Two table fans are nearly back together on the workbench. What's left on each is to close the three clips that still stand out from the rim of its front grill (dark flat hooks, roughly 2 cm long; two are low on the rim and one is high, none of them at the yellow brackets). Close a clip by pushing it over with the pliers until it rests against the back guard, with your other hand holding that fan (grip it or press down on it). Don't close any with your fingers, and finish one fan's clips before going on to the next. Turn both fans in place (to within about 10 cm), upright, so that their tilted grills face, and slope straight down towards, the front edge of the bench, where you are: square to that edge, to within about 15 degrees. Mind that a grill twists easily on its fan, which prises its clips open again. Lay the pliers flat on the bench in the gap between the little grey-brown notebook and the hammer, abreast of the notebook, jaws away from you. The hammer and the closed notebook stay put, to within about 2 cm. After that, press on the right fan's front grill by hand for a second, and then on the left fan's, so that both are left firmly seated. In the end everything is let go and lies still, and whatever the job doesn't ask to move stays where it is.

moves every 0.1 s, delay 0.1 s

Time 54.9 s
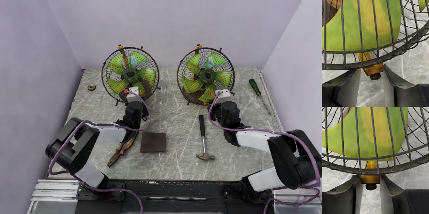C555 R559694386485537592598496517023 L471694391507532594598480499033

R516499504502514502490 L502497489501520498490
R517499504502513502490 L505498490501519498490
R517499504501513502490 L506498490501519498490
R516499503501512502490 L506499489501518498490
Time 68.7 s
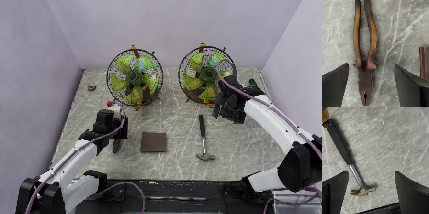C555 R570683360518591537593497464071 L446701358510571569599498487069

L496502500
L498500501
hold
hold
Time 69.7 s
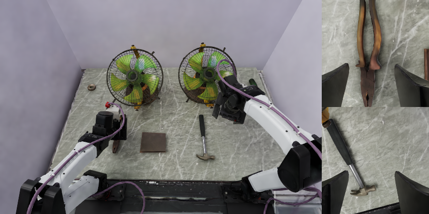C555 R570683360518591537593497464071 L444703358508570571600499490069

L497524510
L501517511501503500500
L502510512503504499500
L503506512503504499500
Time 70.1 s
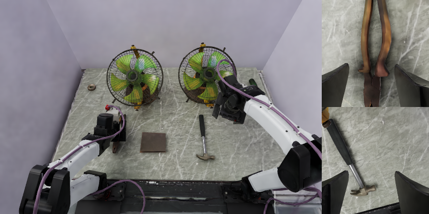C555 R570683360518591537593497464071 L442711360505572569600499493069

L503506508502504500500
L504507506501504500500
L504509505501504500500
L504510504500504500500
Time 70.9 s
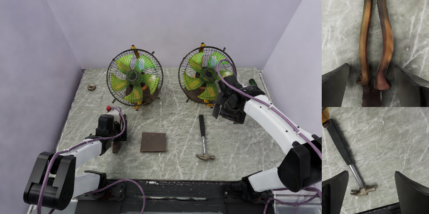C555 R570683360518591537593497464071 L442715362506571571600499493069

L503502501500503501500
L503502500499503501500
L503502500499503501500
L503502500499503500500
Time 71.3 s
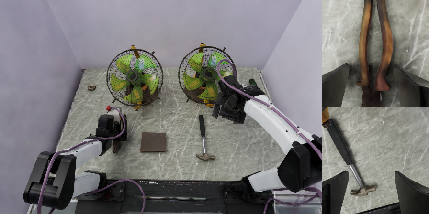C555 R570683360518591537593497464071 L442715363506570571600499493069

L503502500
L502502499
L501502499
L501502498
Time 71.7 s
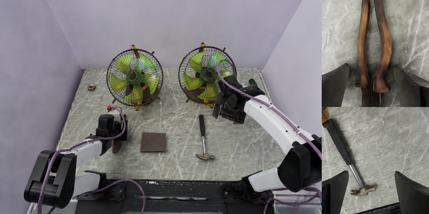C555 R570683360518591537593497464071 L442715363508570571600499491069

L500502498
L500502498
L500502498498500500460
L500501498498500500460
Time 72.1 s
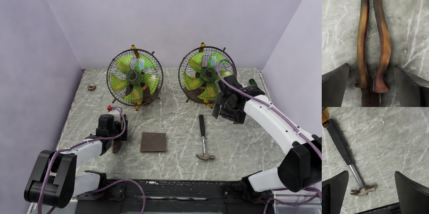C555 R571683360518591537593497464071 L443715363508569572599499490064

L499502498498500500460
L499502498498499501460
L499501498498499501460
L499501498498499501460
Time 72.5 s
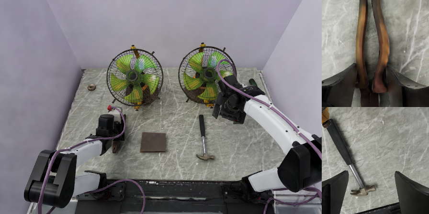C555 R571683360518591537593497464071 L443715363509569571599498490044

L499495496
L500489494
L501476491
L503463490
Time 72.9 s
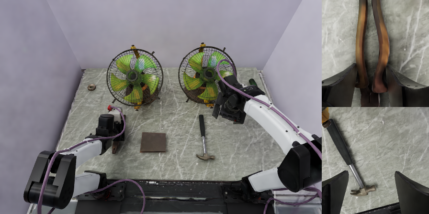C555 R571683360518591537593497464071 L443715362508572569599499490045

L503457495503500500490
L504453505507499499490
L504458514511498498490
L504465518512498498490
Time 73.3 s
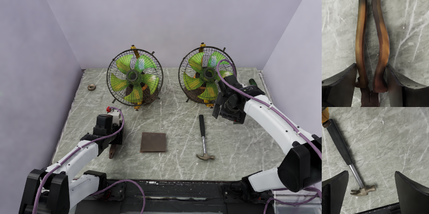C555 R571683360518591537593497464071 L442711354507578562599500488045

L504470521512498498490
L504470523513498498490
L504468526515498498490
L505467528516498498490
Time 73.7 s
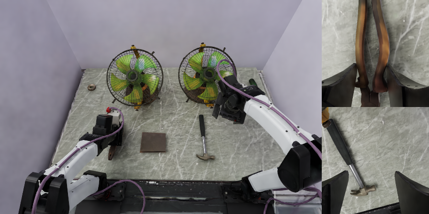C555 R571683360518591537593497464071 L442711352507580560599500488045

L504468527516498498490
L503474523513498498490
L502483517510499498490
L501492510506499499490
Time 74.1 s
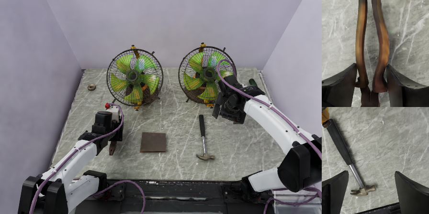C555 R571683360518591537593497464071 L443704357508573567599499490045

L501497505
hold
hold
L500503499
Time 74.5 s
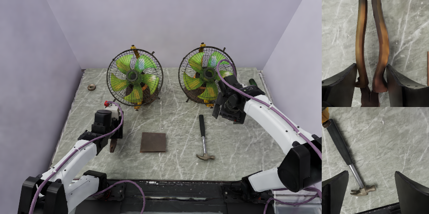C555 R571683360518591537593497464071 L443702360508570571600499491045

L500503498
L500503498
L500504497
L500504497
L500503497
L500504497
L500504497
L499503497
L499503497
L499503498
L500503497
L506501491498499500490
L513499485498498500490
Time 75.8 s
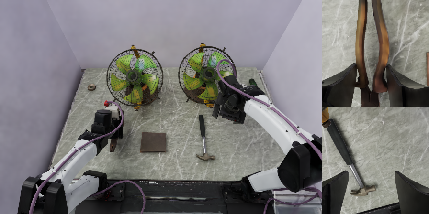C555 R571683360518591537593497464071 L443702360508570571600499490044

L522495476498496500490
L526494470498493500490
L524495468497489501490
L523496472496486501490
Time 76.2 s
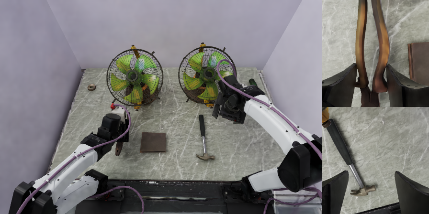C555 R571683360518591537593497464071 L453699353511568572599498486044

L523494479497483502490
L522489488499482502490
L527486497502481502490
L528486502503481501490
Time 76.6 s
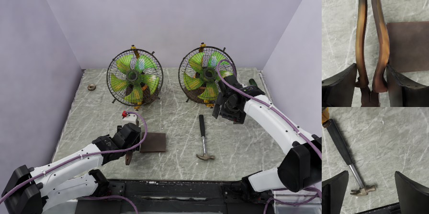C555 R571683360518591537593497464071 L465700344508572568599499490044

L524489504503482502490
L525490505504483502490
L527490506504483503490
L524491507504485504490
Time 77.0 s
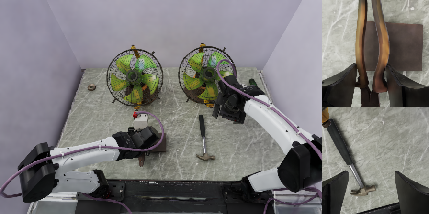C555 R571683360518591537593497464071 L477700343503573568600497499044

L527491507504486505490
L526492506505486505490
L522492505504487506490
L523493505504488507490
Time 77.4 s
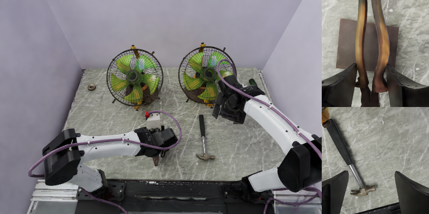C555 R571683360518591537593497464071 L491700342498573568600495508044

L523493504504488508490
L519493505505489509490
L520493505505489509490
L519493504504490510490
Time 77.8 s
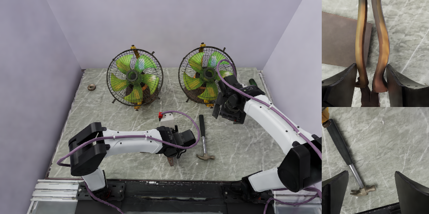C555 R571683360518591537593497464071 L505700342494574568599493516044

L515492505504490510490
L516499505505491510490
L513505504505491511490
L503505504505493513490
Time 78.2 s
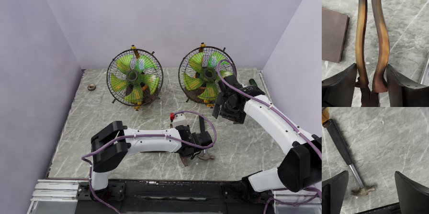C555 R571683360518591537593497464071 L518701341491574567597491522044

L495512504505494513490
L484513505505496512490
L481512506505497512490
L482513507505498512490
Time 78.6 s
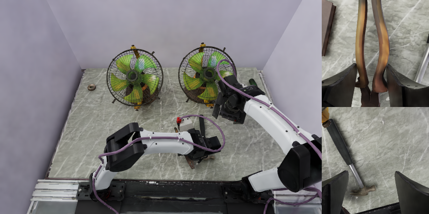C555 R571683360518591537593497464071 L523706340488574566596493526044

L481514506505498512490
L479515506505499512490
L477514505505499512490
L476511505505499513490
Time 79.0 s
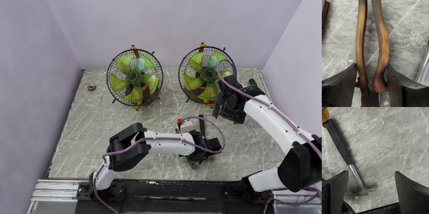C555 R571683360518591537593497464071 L524710340488574566596492527044

L477510505505499513490
L478510506505499513490
L477511505505499513490
L475510505505499513490
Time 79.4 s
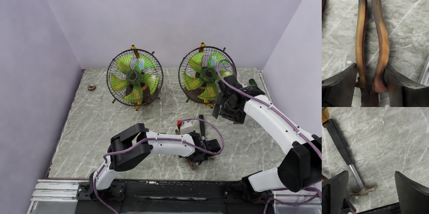C555 R571683360518591537593497464071 L524713340488574566596491527044

L475508505505499514490
L475505505505499514490
L476503505505499513490
L476501505505499513490
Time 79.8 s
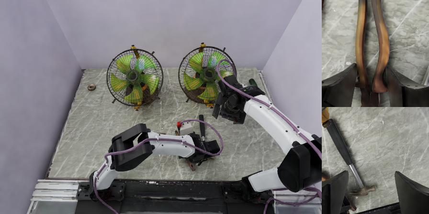C555 R571683360518591537593497464071 L524715340488574566596491527044

L476501505505499513490
L476501504504500513490
L478501502503500512490
L481500501501500510490
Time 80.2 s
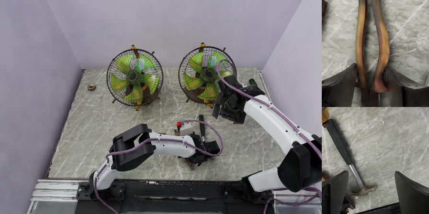C555 R571683360518591537593497464071 L523715342485571569596493528044

L486500499500500508490
L491500499499500505490
L495500499
hold
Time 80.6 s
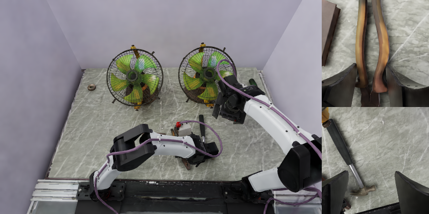C555 R571683360518591537593497464071 L519715342480569570596500527044

hold
hold
hold
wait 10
L502500500500500499520
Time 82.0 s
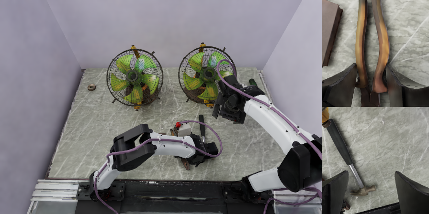C555 R571683360518591537593497464071 L518715342479569570596501527044

L501500500500500499520
L501500500500500499520
hold
hold
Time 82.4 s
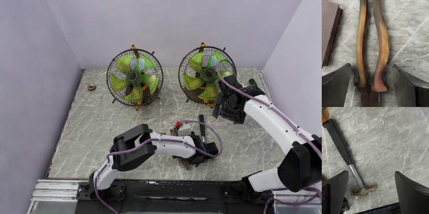C555 R571683360518591537593497464071 L518715342479569570596501527063

hold
hold
L500490500
L500480499
L499465500
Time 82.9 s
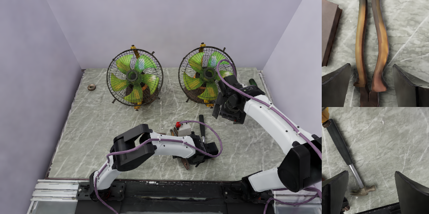C555 R571683360518591537593497464071 L518715342480569570596501527063

L501451502500502499500
L503441504501502497500
R499500500 L499438510502507497492
L493442515503511499492
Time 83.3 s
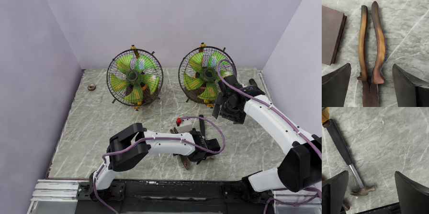C555 R571683360518591537593497464071 L519705342482569570597499526063

L490450517503513500494
L488454519505516501492
R499500500 L488458520506518501492
L491466518505517502494
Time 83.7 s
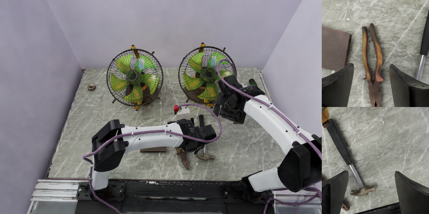C555 R571683360518591537593497464071 L516690347491568573599496515052

R498500500 L494462520506518500491
R498500500500499500500 L497461521507519499492
L497466518505518499494
R497500499 L498463518505520498491
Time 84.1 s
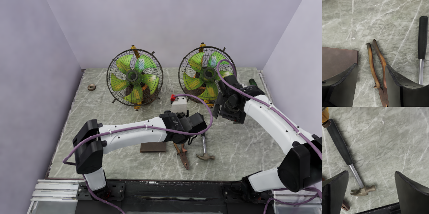C555 R571683360518591537593497464071 L512679354501563578600497501042

R497501499 L500461519506522497492
R496501499 L500466516505521497494
R496501498500498500500 L500462517506522496491
R495501498 L502460517507524496492
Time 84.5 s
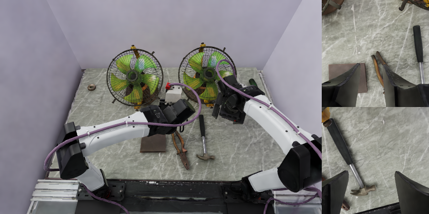C555 R570683360517591538593497465071 L508668360513559579599496486033

R495501498 L503465515507523496494
R494501498500498500500 L502463516508524496492
R494501498 L503460516510526495492
R495502498 L504466513509524495494
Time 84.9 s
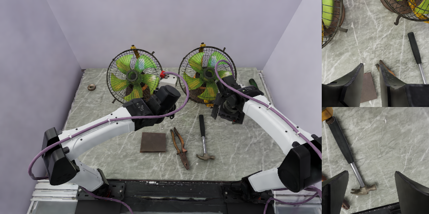C555 R569683360517591538594497466071 L505658366527555579595496470022

R494502498500498500500 L503462513510525495491
R494502497 L504459513512527494492
R494502497500498500500 L507464510510524495494
R489503496500496500500 L505458512513526493500
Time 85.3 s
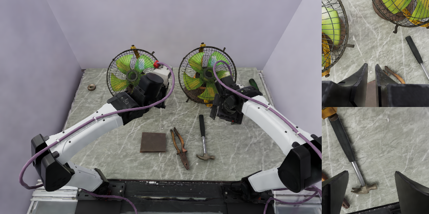C555 R567683359516591538595497468071 L500651372541550576589497455011

R484504494500494500500 L506451512514528492500
R486504495500495500500 L508455509513524492500
R483504494500494500500 L510453507514522492490
R481505494500494501500 L515451502514521491490
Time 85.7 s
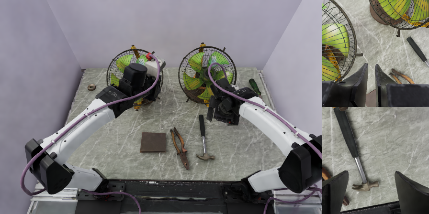C555 R563684358514591539596496474071 L496647377552547571582498442008

R474506491500491501500 L515455501513517491500
R470507490500489501500 L512458502512512492500
R466508488500488501500 L514463499511510492500
R463508488500488501500 L513465499510509493500
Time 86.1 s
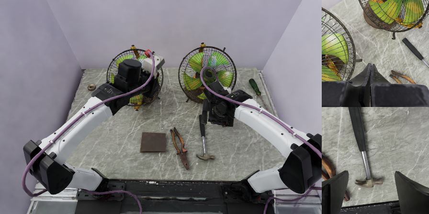C555 R556685355510591540599496484071 L497644378560544567575498434000

R460509486500486501500 L512466500509507493500
R458509485500486501500 L511466500509506493500
R456508485501485501500 L509469501508505493500
R456508485501485501500 L507479501506504495500
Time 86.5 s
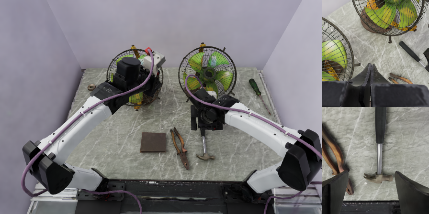C555 R544687351504592540600496501071 L499639377564540566572498431000

R465505490501489502500 L504491500503502497500
R468502492502491502500
R470499495502492503500 L499502501
R470498495502491503500 L499504500
